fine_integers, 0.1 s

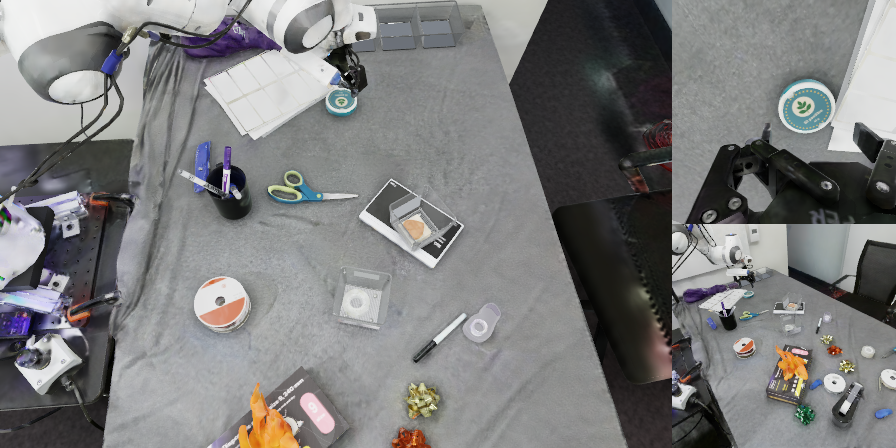R 677 369 74, 11 9 -99, -67 74 -1, 88. Camera 609 -408 894, 3 45 -89, 100 -7 0
67730,36886,7386,-10852,28039,687,8840

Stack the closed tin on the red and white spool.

67875,37288,6493,-11486,27912,779,8813
